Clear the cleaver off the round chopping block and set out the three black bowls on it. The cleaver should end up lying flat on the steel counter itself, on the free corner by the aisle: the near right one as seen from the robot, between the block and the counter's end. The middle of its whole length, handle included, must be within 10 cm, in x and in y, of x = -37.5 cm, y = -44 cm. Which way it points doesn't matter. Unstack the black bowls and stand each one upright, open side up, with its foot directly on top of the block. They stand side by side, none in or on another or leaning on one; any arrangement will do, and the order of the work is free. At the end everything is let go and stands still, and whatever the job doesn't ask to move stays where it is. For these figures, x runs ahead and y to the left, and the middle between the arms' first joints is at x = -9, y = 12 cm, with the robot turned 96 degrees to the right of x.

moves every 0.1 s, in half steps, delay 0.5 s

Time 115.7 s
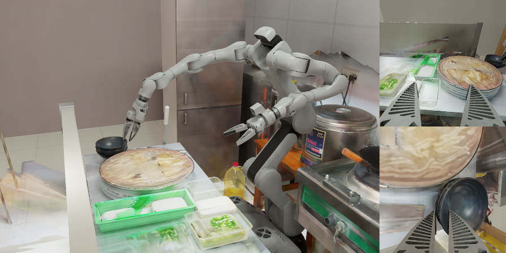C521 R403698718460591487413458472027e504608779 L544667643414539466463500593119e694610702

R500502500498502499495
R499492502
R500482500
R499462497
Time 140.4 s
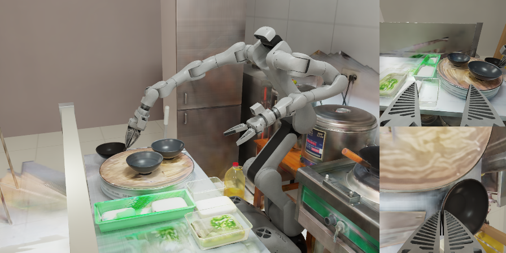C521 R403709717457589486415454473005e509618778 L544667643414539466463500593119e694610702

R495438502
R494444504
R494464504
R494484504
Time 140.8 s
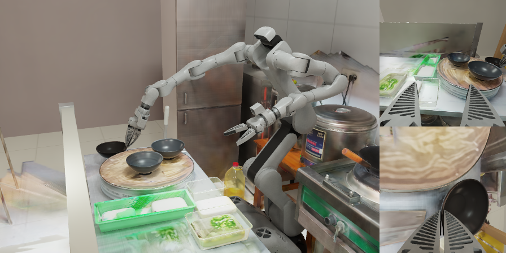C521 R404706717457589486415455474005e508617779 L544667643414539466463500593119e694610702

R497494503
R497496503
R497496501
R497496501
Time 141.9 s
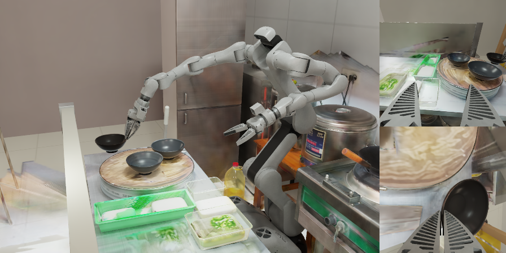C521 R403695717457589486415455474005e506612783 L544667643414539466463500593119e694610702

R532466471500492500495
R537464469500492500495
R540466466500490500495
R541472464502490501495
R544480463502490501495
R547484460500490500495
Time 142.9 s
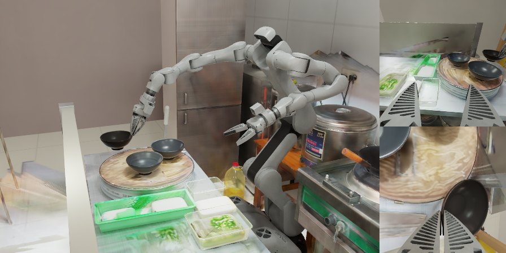C521 R415685706458589482418455466005e504608786 L544667643414539466463500593119e694610702

R534506472503492499495
R527510478501494498495
R524514481
R524516481500496500495
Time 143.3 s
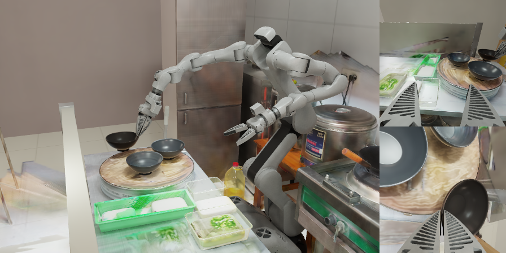C521 R425683698460589478420454460005e504608786 L544667643414539466463500593119e694610702

R521516484
R515514489500496500495
R509516493
R505518498
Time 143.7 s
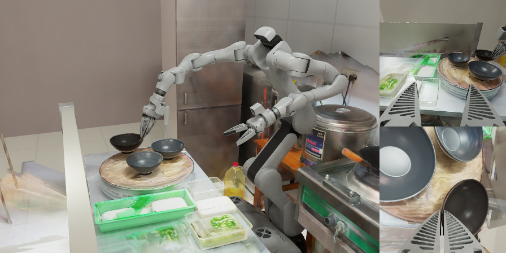C521 R431683692461589477422455456005e504608784 L544667643414539466463500593119e694610702

R504518500
R504518500
R504518500
R504518500
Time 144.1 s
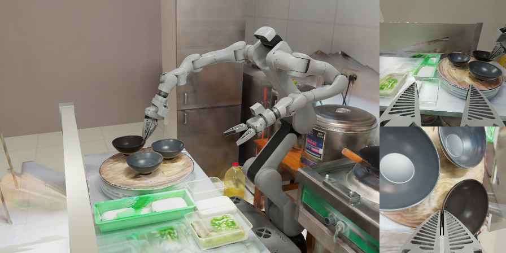C521 R434685689461589476423454455005e504609783 L544667643414539466463500593119e694610702

R502514501502498501525
R502510501502498501525
R502506501500498500519
R502506501
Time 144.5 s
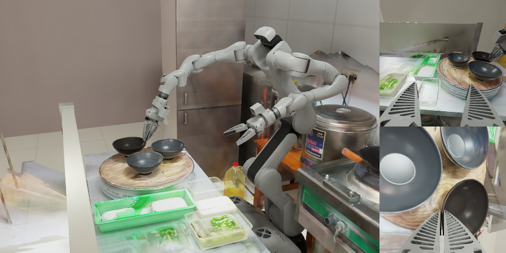C521 R434687689461589476423454455005e505610783 L544667643414539466463500593119e694610702

R502506501
R504506500
R504506501
R502506501
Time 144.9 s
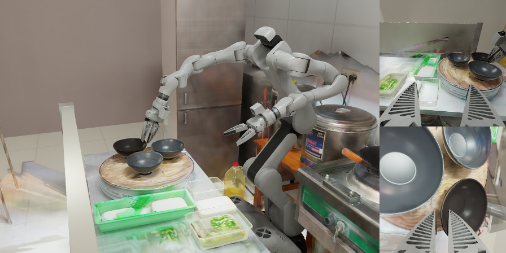C521 R434688689461589476424454454027e505611783 L544667643414539466463500593119e694610702

R502504501
hold
hold
hold
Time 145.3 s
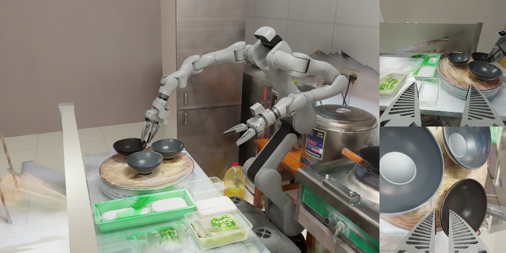C521 R434688689461589476424454454028e505611783 L544667643414539466463500593119e694610702

R507480505
R512460507
R515440510
R518432513
R522428515500502500540
R526428516500502500540
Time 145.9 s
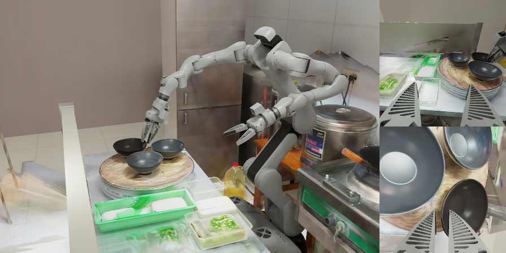C521 R435688689461589476424454454028e505610784 L544667643414539466463500593119e694610702

R524432515499500502523
R524436515
R514458509
R501478503e496480505
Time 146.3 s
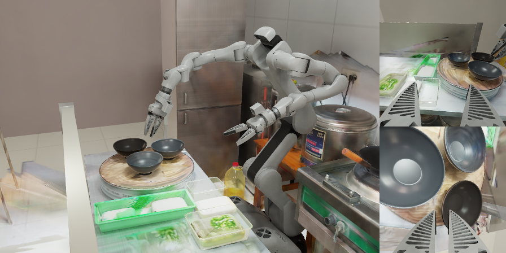C521 R439679691462589476424455453038e503606787 L544667643414539466463500593119e694610702

R498490499e497486501
R496492499
R498494499
R498496499
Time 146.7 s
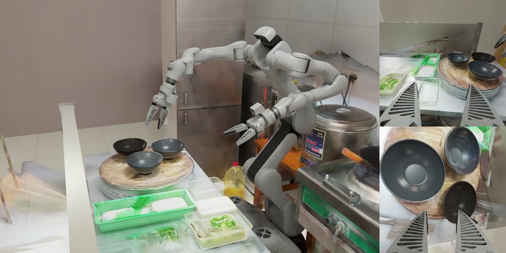C521 R445668694462589476424455453069e502600791 L544667643414539466463500593119e694610702

R498496499
hold
hold
hold
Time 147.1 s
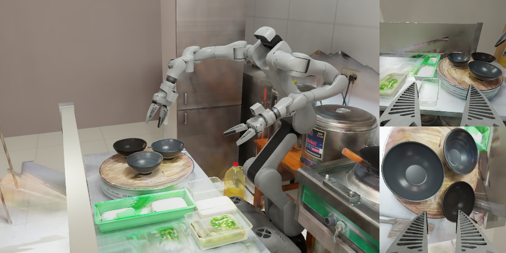C521 R445666694461589476424455453069e501598792 L544667643414539466463500593119e694610702

hold
hold
hold
hold
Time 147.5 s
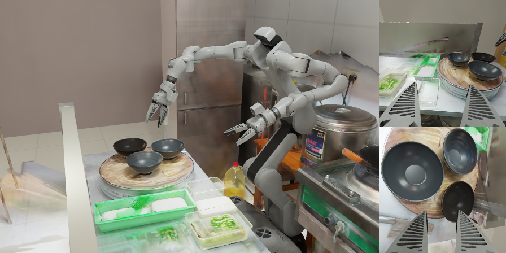C521 R445666694461589476424454454069e501598792 L544667643414539466463500593119e694610702

hold
hold
hold
hold
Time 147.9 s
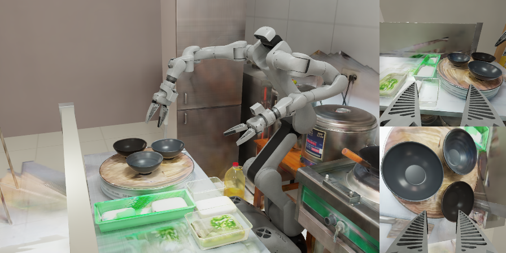C521 R445666694461589476424454454069e501598792 L544667643414539466463500593119e694610702

hold
hold
hold
hold
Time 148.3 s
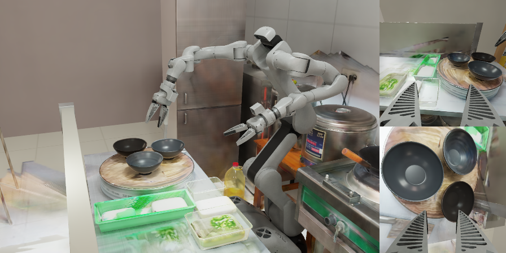C521 R445666694461589476424454454069e501598792 L544667643414539466463500593119e694610702

done
